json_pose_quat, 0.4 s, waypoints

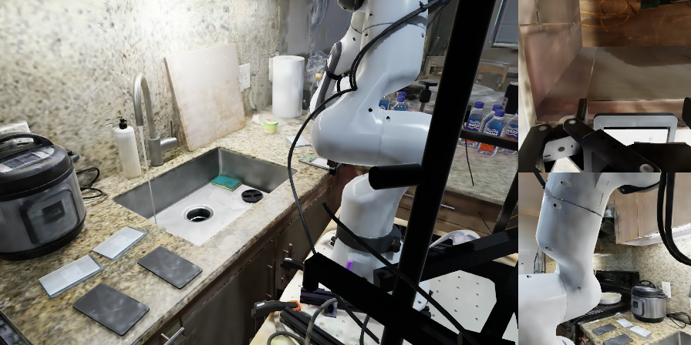R 189 -477 -5, 0 0 -100, 14 99 0, 89. Camera -89 639 577, 42 -78 -47, -88 -48 0
{"arm": {"position": [0.189, -0.477, -0.005], "rotation": [0.000, -0.068, -0.998, 0.000], "gripper": 0.089}}

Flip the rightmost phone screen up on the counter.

{"arm": {"position": [0.189, -0.477, -0.004], "rotation": [0.000, -0.072, -0.997, 0.000], "gripper": 0.061}}
